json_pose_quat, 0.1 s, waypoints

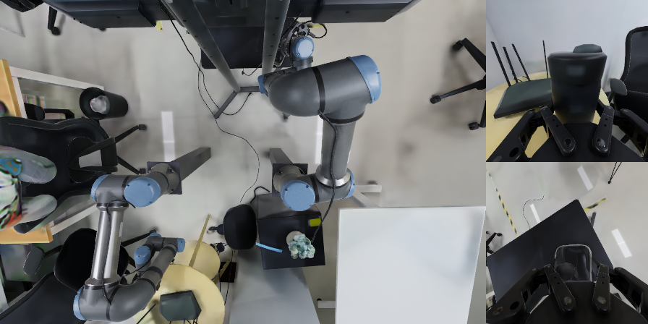R 632 -261 679, 31 18 -94, -40 -87 -29, 69. L -676 465 819, -96 13 -24, 13 99 0, 81. Camera 278 -151 1840, -19 7 -98, 0 -100 -7
{"right": {"position": [0.632, -0.261, 0.679], "rotation": [0.123, -0.958, 0.224, -0.131], "gripper": 0.069}, "left": {"position": [-0.676, 0.465, 0.819], "rotation": [0.614, -0.050, -0.787, -0.042], "gripper": 0.081}}

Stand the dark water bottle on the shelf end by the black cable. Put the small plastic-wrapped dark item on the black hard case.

{"right": {"position": [0.629, -0.262, 0.684], "rotation": [0.121, -0.958, 0.224, -0.130], "gripper": 0.029}, "left": {"position": [-0.666, 0.462, 0.846], "rotation": [0.615, -0.050, -0.786, -0.044], "gripper": 0.041}}
